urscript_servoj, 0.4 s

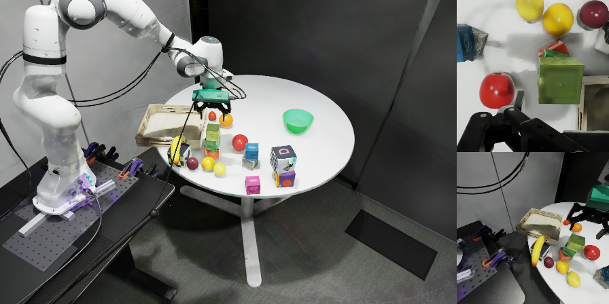R joints -9 19 -27 -122 13 139 -63, 469 -329 201, 0 0 -100, -34 94 0, 88. Camera -551 -917 1039, 68 34 -65, 46 -89 1
servoj([-0.1537, 0.3305, -0.4628, -2.1288, 0.2229, 2.4183, -1.0936])
rq_move(0)

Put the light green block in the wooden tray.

servoj([-0.1678, 0.3710, -0.4447, -2.1400, 0.2572, 2.4672, -1.1199])
